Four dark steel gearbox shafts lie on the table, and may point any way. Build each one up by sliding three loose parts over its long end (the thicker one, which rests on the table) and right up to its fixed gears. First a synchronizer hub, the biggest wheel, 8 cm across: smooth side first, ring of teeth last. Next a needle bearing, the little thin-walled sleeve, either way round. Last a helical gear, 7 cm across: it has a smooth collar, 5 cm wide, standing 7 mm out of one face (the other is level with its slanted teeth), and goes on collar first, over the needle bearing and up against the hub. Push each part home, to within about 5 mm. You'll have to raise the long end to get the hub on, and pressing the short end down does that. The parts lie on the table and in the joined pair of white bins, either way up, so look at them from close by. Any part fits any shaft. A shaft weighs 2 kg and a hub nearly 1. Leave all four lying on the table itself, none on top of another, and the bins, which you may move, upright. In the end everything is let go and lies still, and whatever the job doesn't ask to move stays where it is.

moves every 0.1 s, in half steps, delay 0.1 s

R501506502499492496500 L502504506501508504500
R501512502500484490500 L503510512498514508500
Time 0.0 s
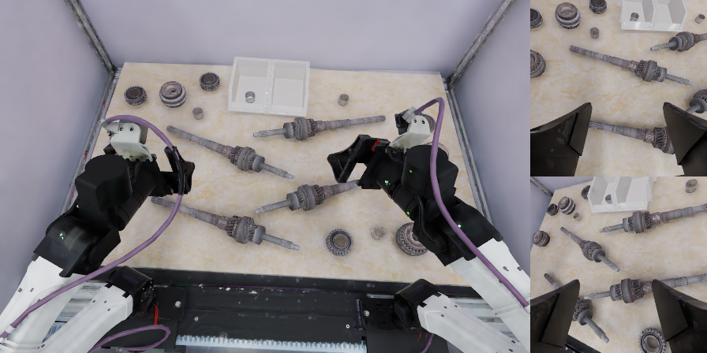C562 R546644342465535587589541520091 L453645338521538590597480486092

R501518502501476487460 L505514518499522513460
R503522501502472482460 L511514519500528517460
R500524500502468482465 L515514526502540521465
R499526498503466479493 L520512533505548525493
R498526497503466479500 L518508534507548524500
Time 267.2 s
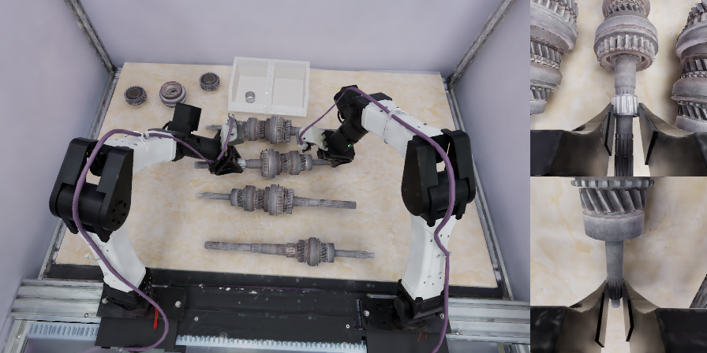C562 R550703370464593498490498600017 L488693363585552510514496401031

R497496499 L532498508508504490490
R497496499 L534500508508504487490
R497496499 L534500508508504487490
R497496499 L536502507508502490490
R497496499 L536502507507502493490
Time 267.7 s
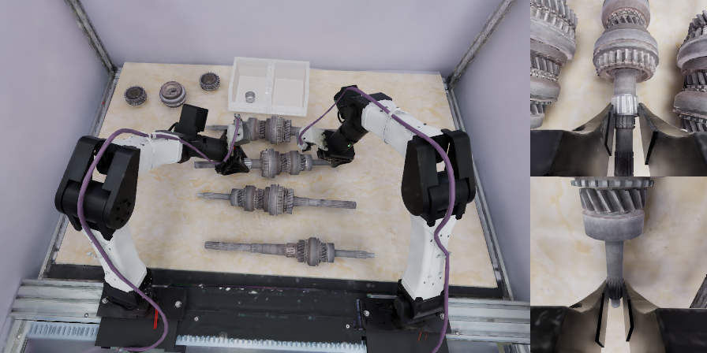C562 R550703370464593498491498600017 L492694364586550510514496401031

R497496499 L534502508507502493490
R497496499 L532500508507502496490
R497496499 L522500507507502496490
R497496499 L521500505505502497490
R497496499 L522500504505502497490
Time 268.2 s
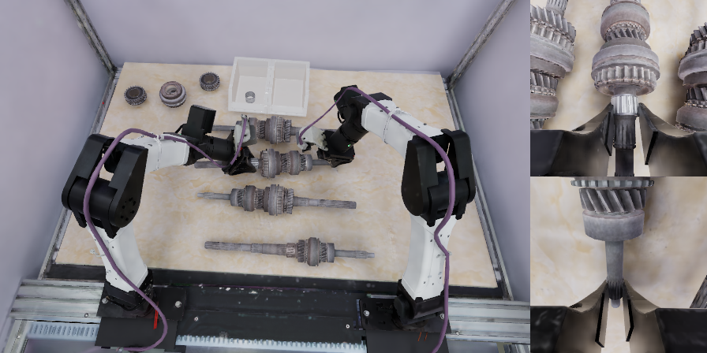C562 R550703370464593498491498600017 L497694364587548510513497401031

R497496499 L527500504505502497490
R497498499 L528500503505504497490
R497496499 L523500501
R497496499 L517500500
R497496499 L513500501
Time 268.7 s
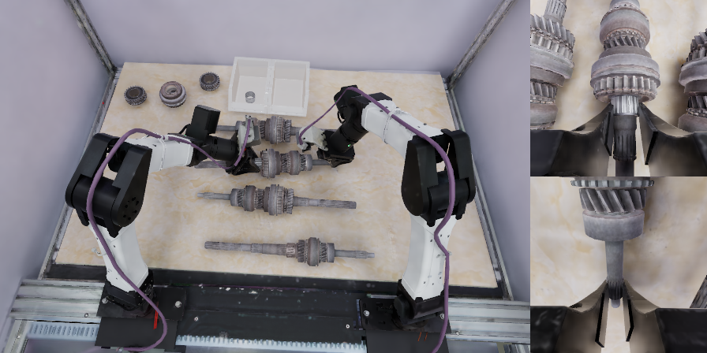C562 R550703370464593498491498600017 L499695364587548510512498401031

R497496499 L511500502
R497496499 L511500502
R497496499 L511500502
R497496499 L511500502
R497496499 L508498502
R497496499 L507498500
R497496499 L507498500
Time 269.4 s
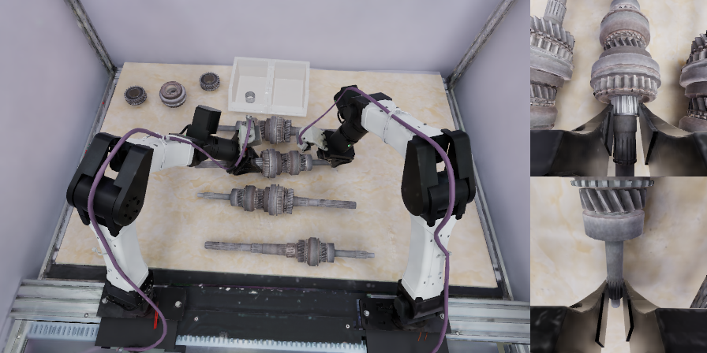C562 R550703370464593498491498600017 L500695364588547510512498401031

R497496499 L506498501
R497496499 L506498501
R497496499 L506498501
R497496499 L506498501
R497496499 L506498501
R497496499 L506498501
R497496499 L506498501
R497498499 L506498501
R497498499 L503498501502500499490
L500500500500500500490
L500500500500500500518
L500500500500500500518
L500500500500500500515
L491502504
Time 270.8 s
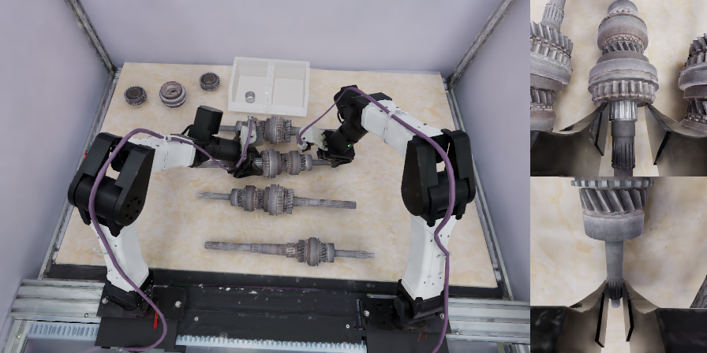C562 R550703370464593498491499600017 L501695364588546509511499401047

L491502501
L491500501
L491502501
L491482501497498502500
L492462498495496503500
L471440515493488504500
L447420529494478506500
L424420544497470507500
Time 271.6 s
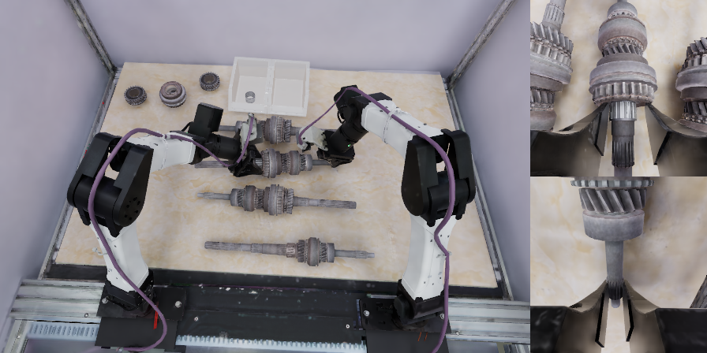C562 R550703370464593498491499600017 L500692364588547508512495401048

L408434553497464509500
L405458552495464511500
L406478550492464513500
L404484551495464513500
L403482553497464514500
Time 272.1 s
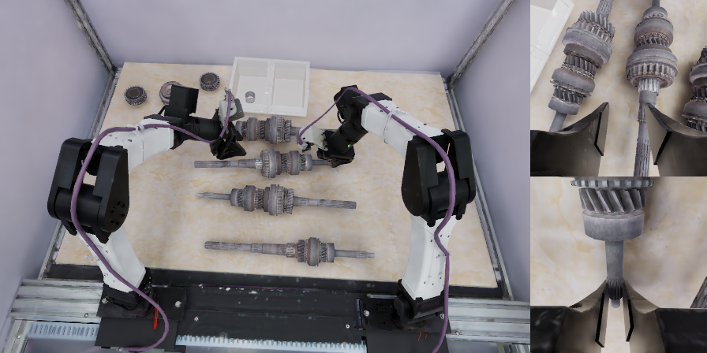C562 R550703370464593498491499600017 L487682374585548521528493404048

L401482557497464514500
L401482557497464514500
L401486557497464514500
L400496556495464513540
L401506553493462514540
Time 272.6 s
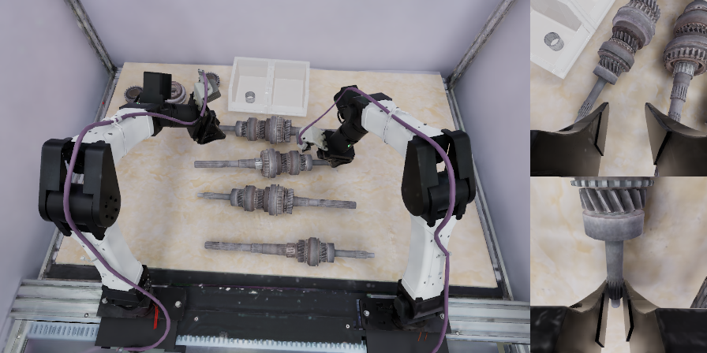C562 R550703370464593498491499600017 L470677385578550537546494411058

L401512553490462514532
L398518552490462514505
L396518553489462512500
L395516552490462514500
L395516552490462514500
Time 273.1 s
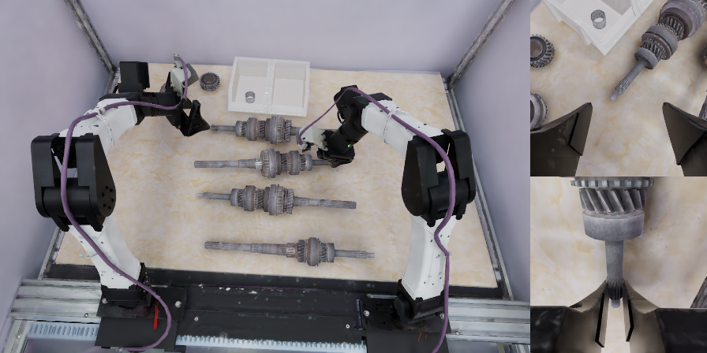C562 R550703370464593498491499600017 L457677395570553548560493420090

L397516551490462514500
L396516549490462514500
L393520548489462512500
L392522547489462512500
L393522548489462512500
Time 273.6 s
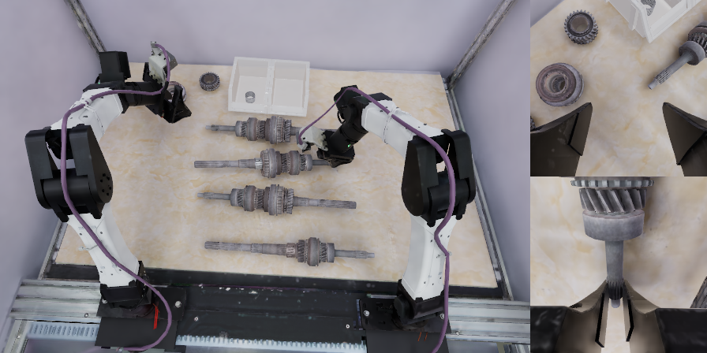C562 R550703370464593498491499600017 L441677405559556558573494432090

L393524546489460512500
L393524546489460512500
L394524543489460512500
L389526544487460513500
L388528542487460513500
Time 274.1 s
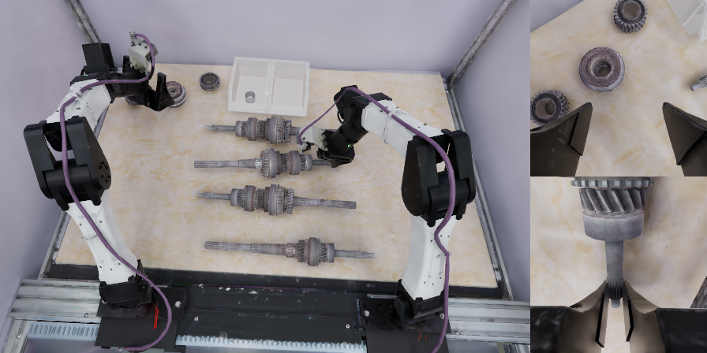C562 R550703370464593498491499600017 L426679415546560566584494446090

L390530541486460512500
L393528541491460511500
L397526543493462512500
L403522542496466512500
L412516538499470513500
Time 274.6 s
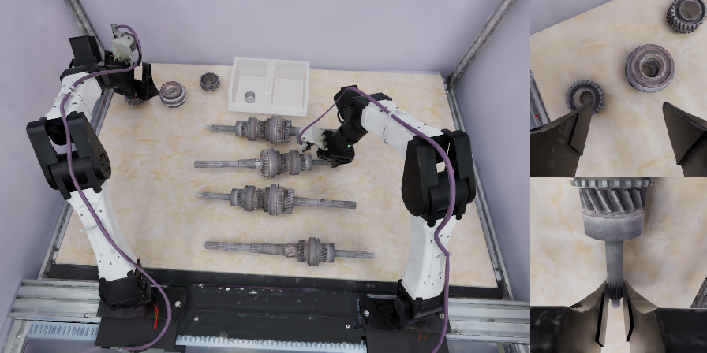C562 R550703370464593498491499600017 L411682425533562571592495461090

L428526525496474512500
L441534513494478509500
L451538509494480509500
L454536507494482509500
L454530507496484508500
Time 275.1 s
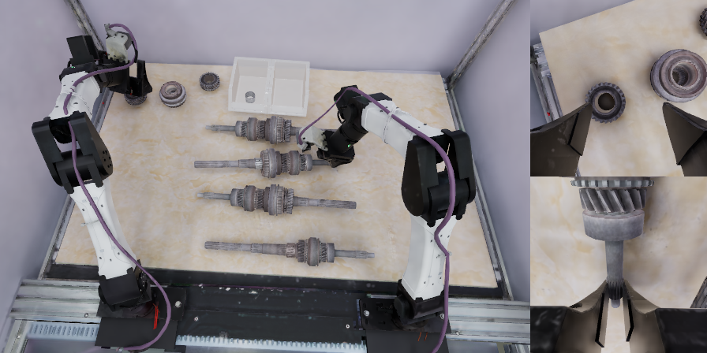C562 R550703370464593498491499600017 L404687430527564572595496469090

L453520510498484508500
L453516510500486510500
L455516509500486510500
L455518509500486510500
L458516506500486510500
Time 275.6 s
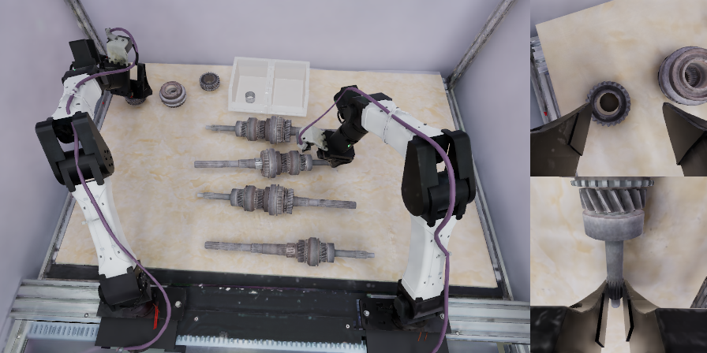C562 R550703370464593498491499600017 L403691431526564572595495470090

L460510505500486510500
L460502505501486512500
L460498505502488511500
L462498504502488511500
L463500506502488511500
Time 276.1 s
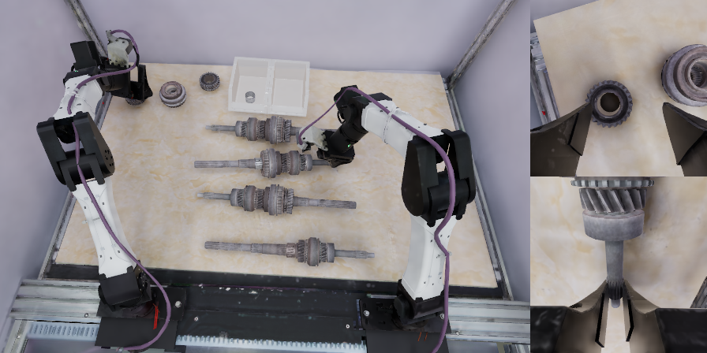C562 R550703370464593498491499600017 L402692431525565572596495471090

L465500505501490509500
L476500504500492507500
L488500503501496504500
hold
L504502499
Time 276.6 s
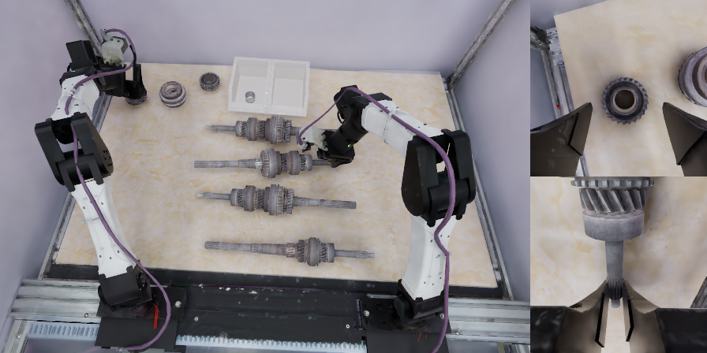C562 R550703370464593498491499600017 L397692432518565574597500477090

L506502498
L506504498
L506504498
L503504498
L503504498
L503504498
L503504498
L503504498
L502510499
L503518501
L502524503
L503532505
L505536504
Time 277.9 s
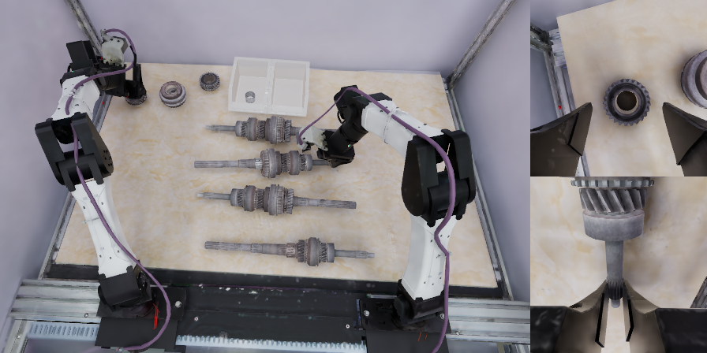C562 R550703370464593498491499600017 L397693433517565574597500477090

L505534504
L502522503
L502520503
L502522503
L504522502
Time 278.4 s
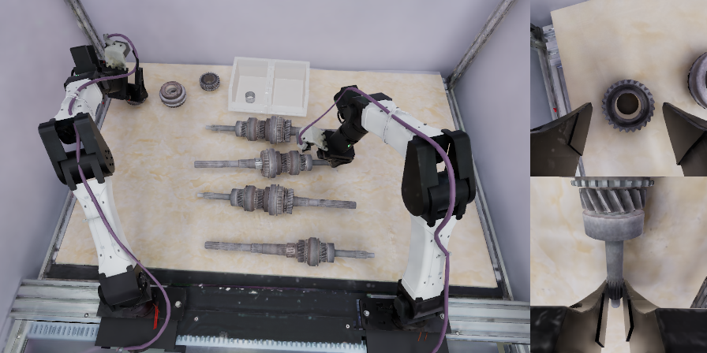C562 R550703370464593498491499600017 L396697433517565574597500477090

L504526502
L504526502
L505522504
L504518502
L504510502
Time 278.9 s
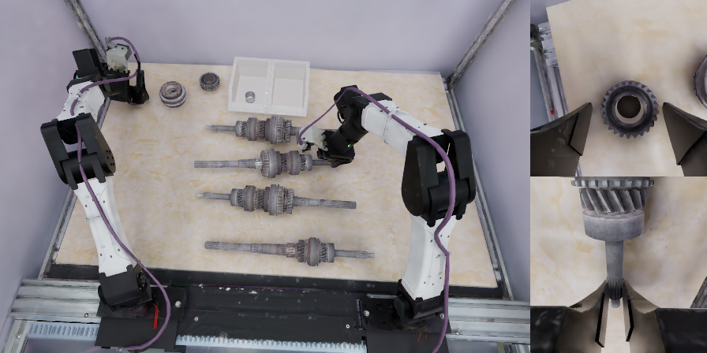C562 R550703370464593498491499600017 L396700434518565574597500477090

L504504502
L504500502
L504500502
L504500502
L504500502
L504500502
L504500502
L504500502
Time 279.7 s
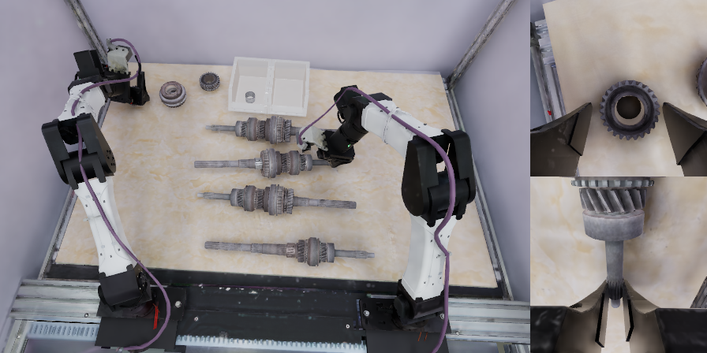C562 R550703370464593498491499600017 L396701434518566573597500477090

L504496502
L504494502
L504494502
L501494502
L501494502
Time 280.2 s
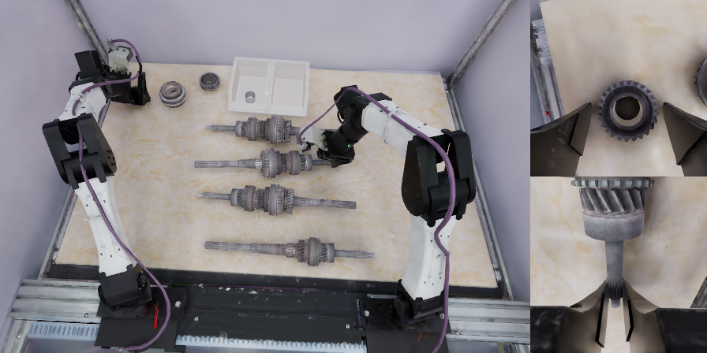C562 R550703370464593498491499600017 L397702434518566573597499477090

L498494501
L498494501
L498494501501498502460
L498494501500498500460
L498496501500500500470
L498496501501500502483
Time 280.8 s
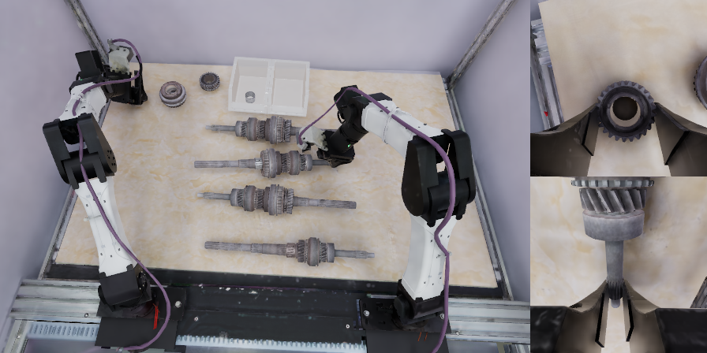C562 R550703370464593498491499600017 L397702434518566573597499477068

L497494502501500502483
L498496501501500502483
L498482501504500502490
L498468501507500503490
L498456501509500503490
L497442499511500502490
L497430499514500503490
L499418498515500504490
L499406498517500503490
L497396499518500505490
L498384501521500505490
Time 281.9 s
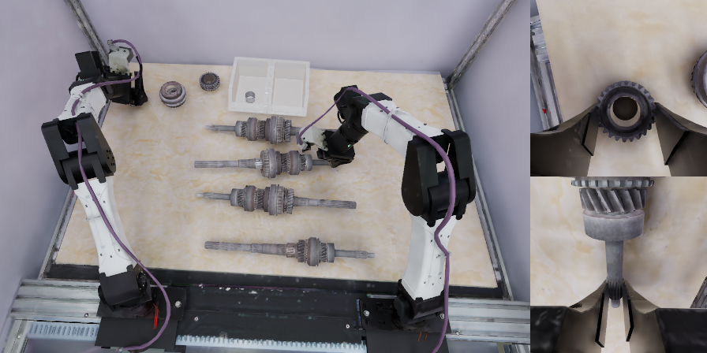C562 R550703370464593498491499600017 L397701432518566573597498477068

L499376498521500505490
L499362503524504508490
L501352504529506507490
L513368479527512508490
L522384451523518509490
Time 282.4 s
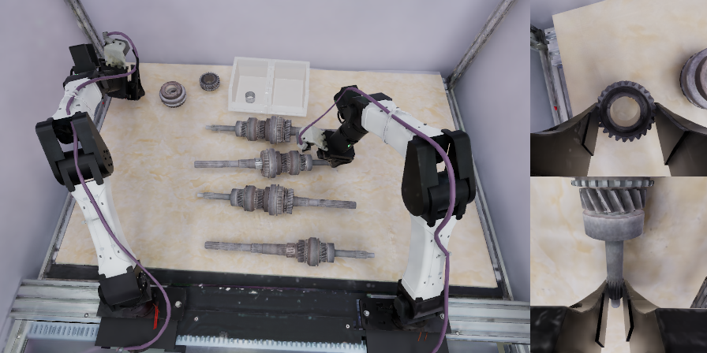C562 R550703370464593498491499600017 L398692432517564575597501477068

L530406427519522507490
L530416427521524505490
L528424430523526506490
L521428457523522506490
L520434455523520506490
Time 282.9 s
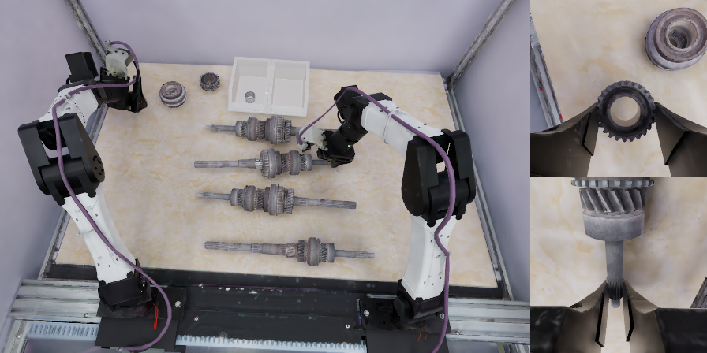C562 R550703370464593498491499600017 L404690416524567571595499468068

L518438452522520504490
L524448428519522504490
L517444447519520504490
L518444449521520503490
L522448447521520503490
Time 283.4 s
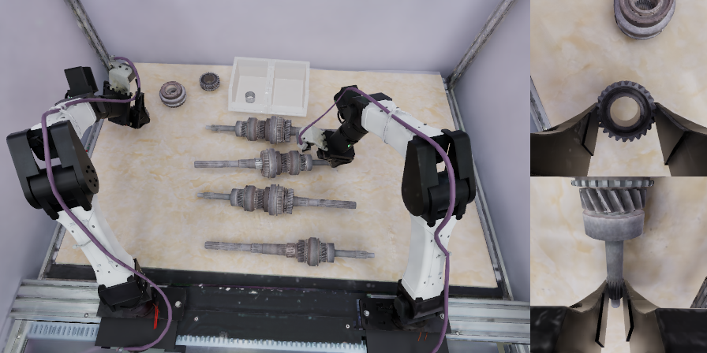C562 R550703370464593498491499600017 L409690404530567568592499461068

L529460425517522503490
L523460441516520502490
L525458444518520502490
L525464440517522500490
L533476417513524501490
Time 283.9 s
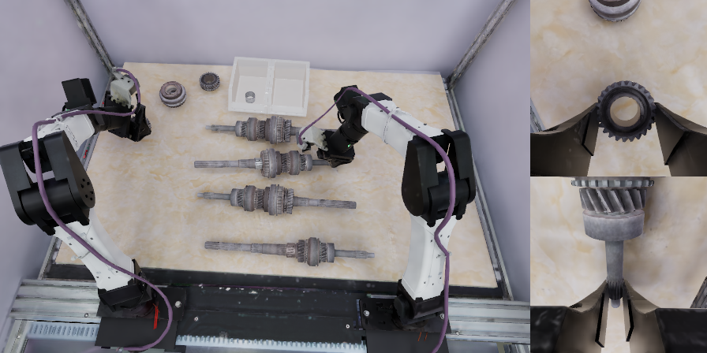C562 R550703370464593498491499600017 L412690392534567566589500454068

L536478410512526499490
L538480409512526499490
L539484411513526498490
L536492410517524500490
L534500414521524503490
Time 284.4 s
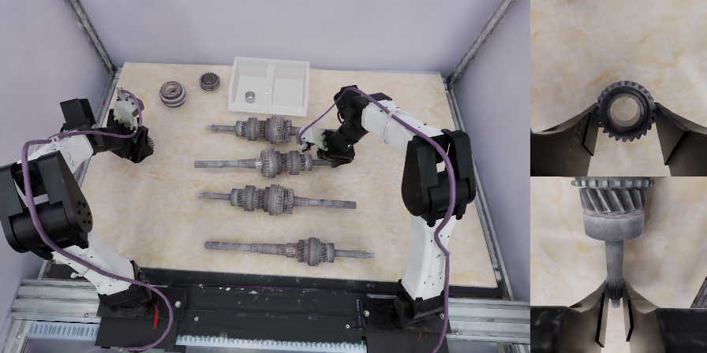C562 R550703370464593498491499600017 L418691375540568562584501445068

L529514432517520500490
L524518457515516497490
L519520478511514495490
L514510488511510495490
L514512488508510494490
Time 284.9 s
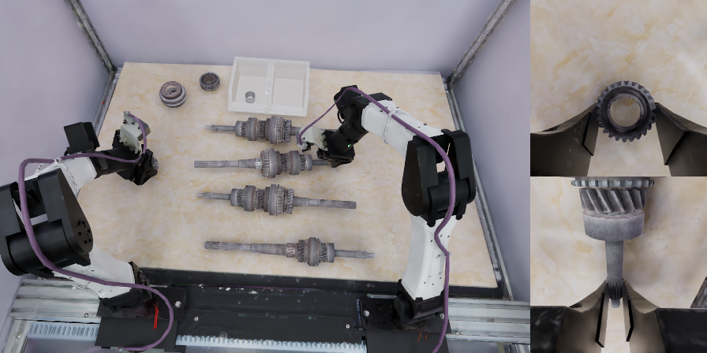C562 R550703370464593498491499600017 L420696365542568560581502441068

L516518484507508493490
L517522482503508491490
L517526479502508489490
L518522480502508489490
L517520482503508491490
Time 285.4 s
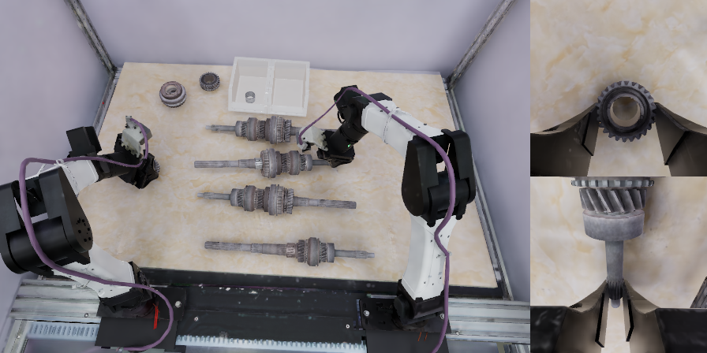C562 R550703370464593498491499600017 L421699364542568560581502441068

L518520480503508491490
L519518482503508491490
L518514483503508491490
L517510486503508491490
L517504489504508492490
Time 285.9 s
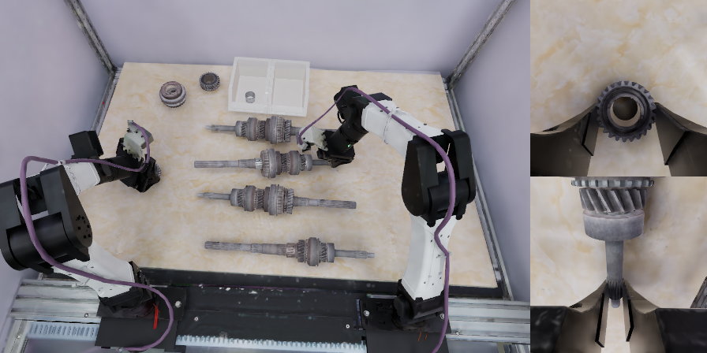C562 R550703370464593498491499600017 L421701362543569559580501441068

L517504489504508492490
L517504489506508491490
L517504489506508491490
L515504490504506492490
L510504490501504494490
L509504492
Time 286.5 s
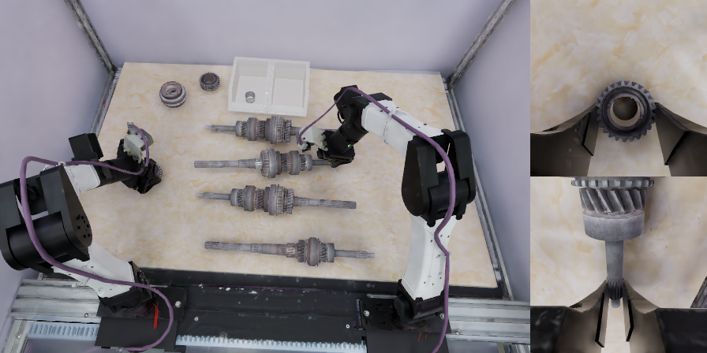C562 R550703370464593498491499600017 L422702362546566560579501438068

L504502492
L503502493
L500504493
L500504493
L500502493
L501502494
L501504494
L501502494
L501504494
L498502494
L499502496
L498502497
L498502497
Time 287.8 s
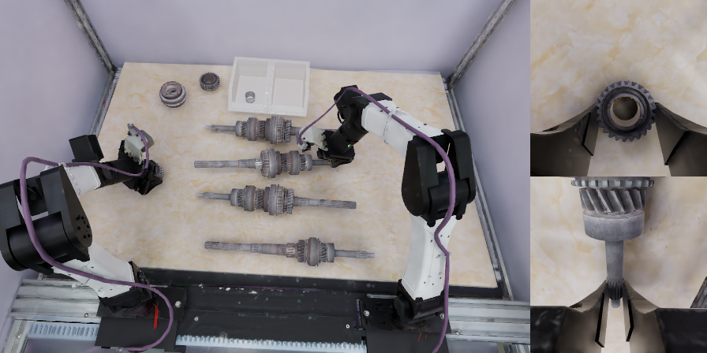C562 R550703370464593498491499600017 L423702361547565559578500438068

L498502497
hold
hold
hold
hold
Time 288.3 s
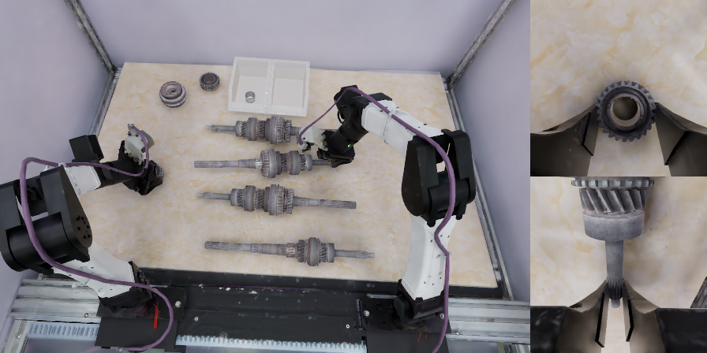C562 R550703370464593498491499600017 L423702361548565559578499438068

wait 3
L498502501500500500519
L498502501500500500519
L498502501500500500518
L498500504
L498500504
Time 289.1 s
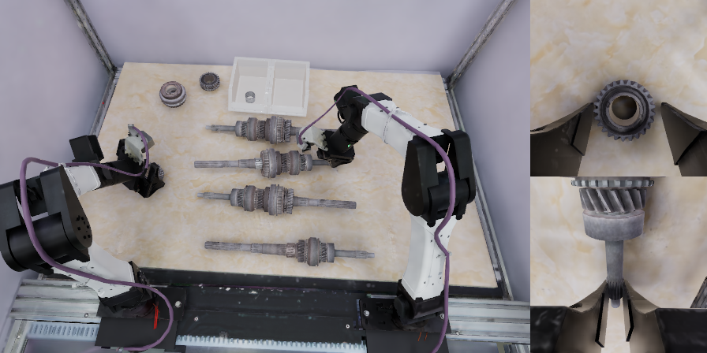C562 R550703370464593498491499600017 L423702360548566558578499438086

L498500504
L498500504
L498500501494500506500
L496500498488500511500
L497498495480498513500
L494492499478498517500
L494490499475498520500
L494488499475498520500
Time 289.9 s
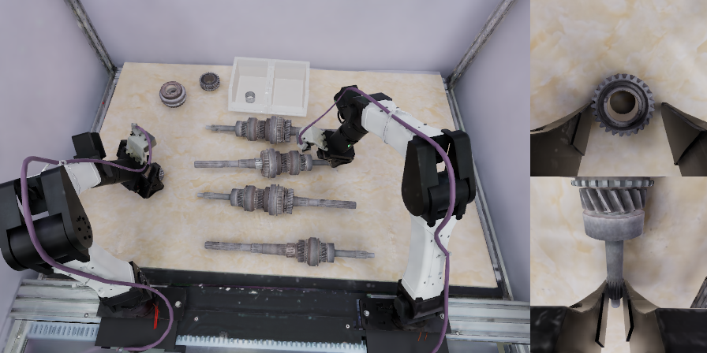C562 R550703370464593498491499600017 L423703359542575552579497439086

L492488498475498520500
L492490496475498520500
L493494493473498521500
L493498490470498520500
L493500490469496521500
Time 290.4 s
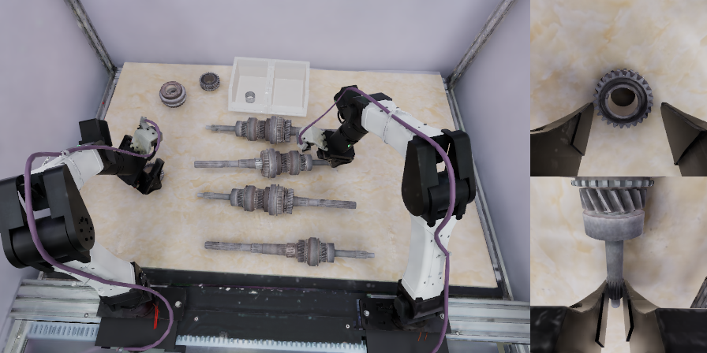C562 R550703370464593498491499600017 L422701358534584542579499439086

L493498490469496521500
L494496492465496526500
L494494494460496530500
L495492496456498535500
L494492492453496537500
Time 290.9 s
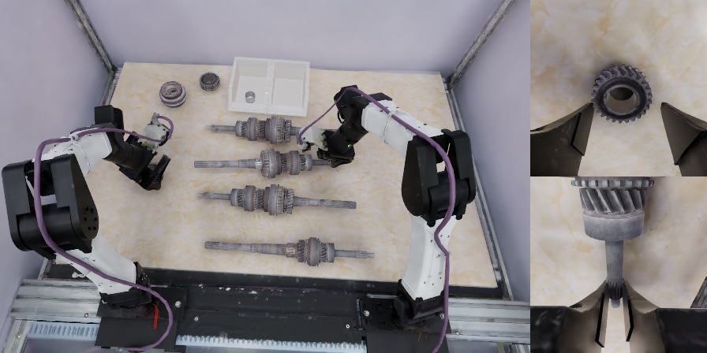C562 R550703370464593498491499600017 L422701358520595523579498439086

L493492486451496538500
L490492482449496539500
L490492482449496539500
L489492481450496541500
L491494480449496542500
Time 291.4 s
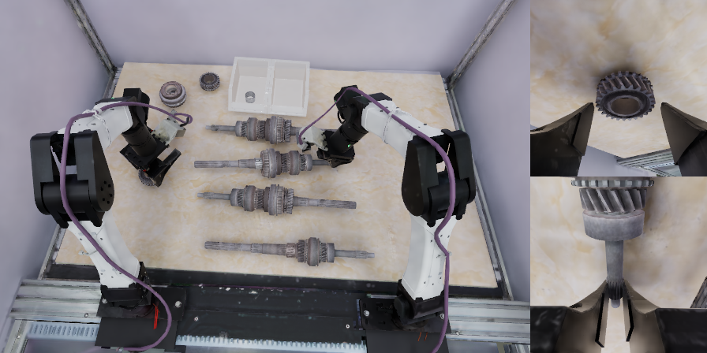C562 R550703370464593498491499600017 L422701359502600500579499439086

L492494477449498542500
L493498483458498534500
L495498486467500527500
L496494491477500520500
L497492499484500516500
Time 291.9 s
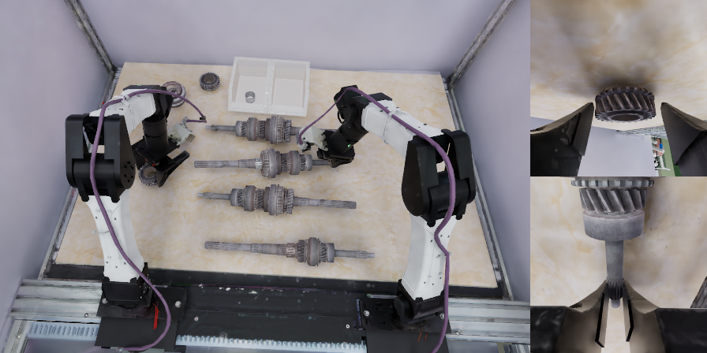C562 R550703370464593498491499600017 L422703359485596478579498439086

L501496504487502513500
L503500505489502512500
L504502502488502511500
L503498501490502510500
L502494499491500508500
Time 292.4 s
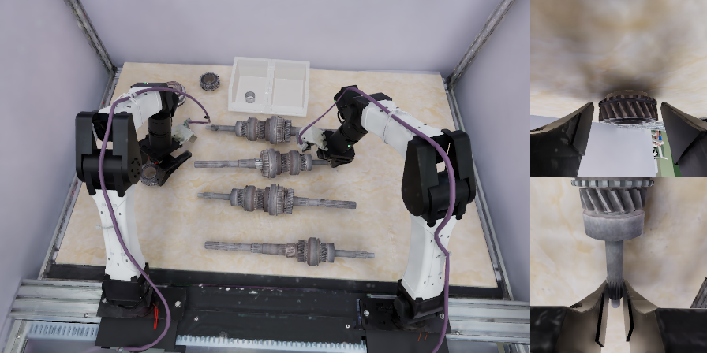C562 R550703370464593498491499600017 L422705361481595474579499438086

L499490496493500507500
L499490496494502506500
L499492496494502506500
L501492497494502506500
L501492497494502506500
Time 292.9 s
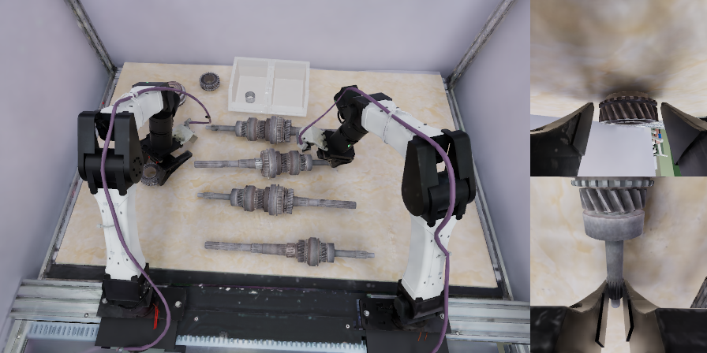C562 R550703370464593498491499600017 L422705361480594473579499439086

L501496497
L499498496
L498500497
hold
hold
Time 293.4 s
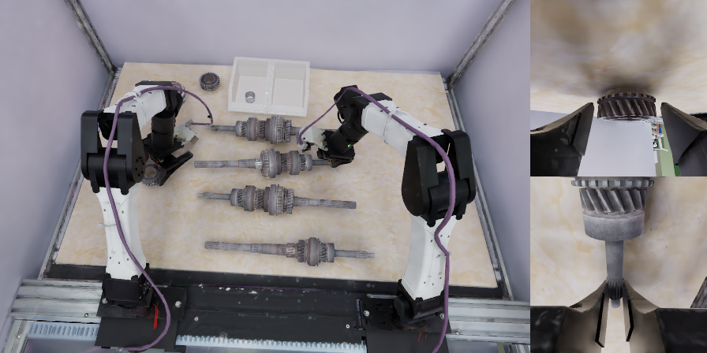C562 R550703370464593498491499600017 L422704360477593471578500438086

hold
hold
L499500503502500499464
L501500502502500499464
L501500502502500499473
L499500503502500499484
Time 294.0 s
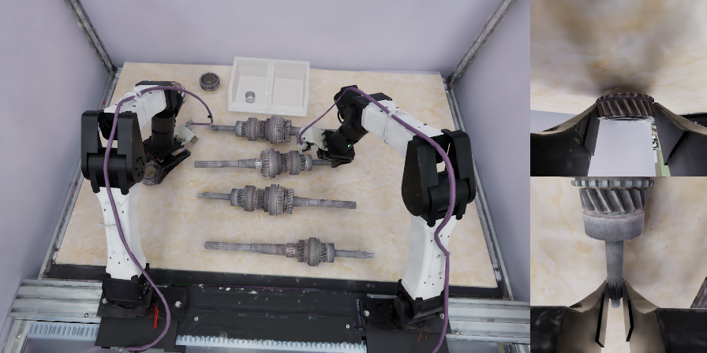C562 R550703370464593498491499600017 L422704360477593471578500438067

L499500503502500499484
L499500503502500499484
L502482503
L502464503502502496490
L507458507507506486490
L513452508512512475490
L518448502517520464490
L523442506524524457490
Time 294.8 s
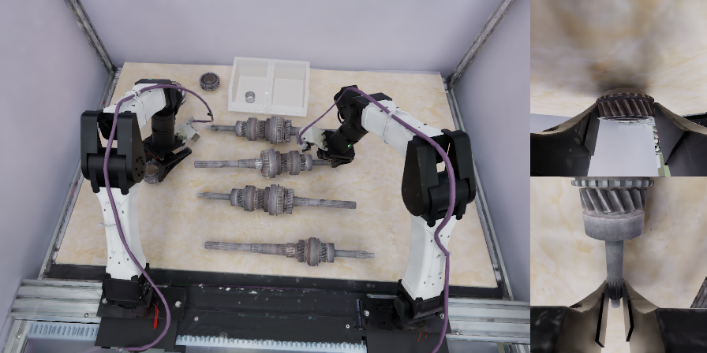C562 R550703370464593498491499600017 L424703362483595474576495435067

L524442500527526455490
L525448498527526455490
L529458497526528453490
L534464496525528452490
L536464500528528449490
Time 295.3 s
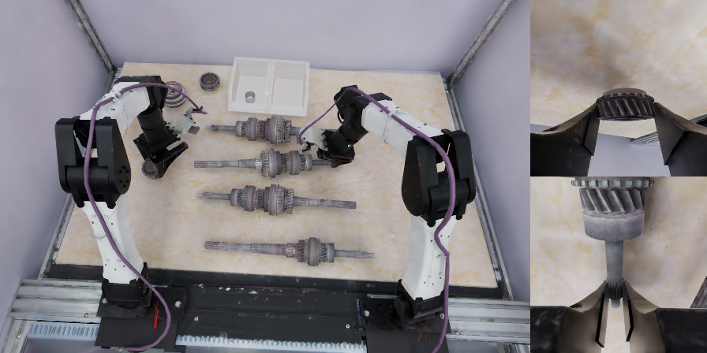C562 R550703370464593498491499600017 L427697362504599488565488425067

L540462502530528448490
L542460501533528449490
L544458504535528448490
L548460504535528445490
L549460505535528445490
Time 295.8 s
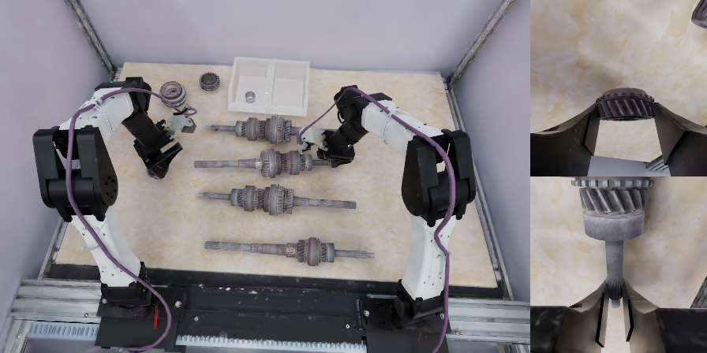C562 R550703370464593498491499600017 L431694361525597497553483417067

L551460504537530444490
L554458505538530443490
L555456503537530441490
L557454505539528440490
L558452504541528439490
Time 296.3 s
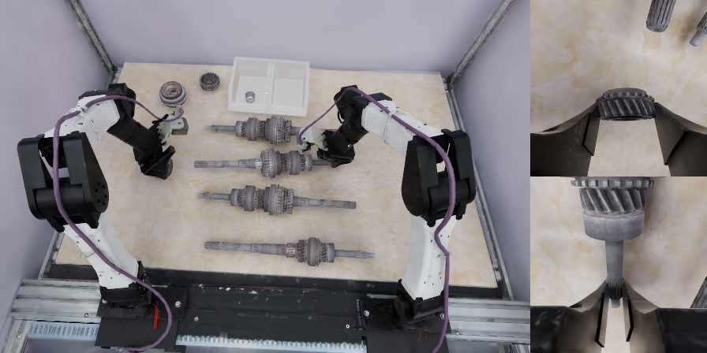C562 R550703370464593498491499600017 L435692361551586504535483408067

L559452501541528439490
L560448500541526439490
L560446500541526436490
L558450507539522437490
L554458512538518438490
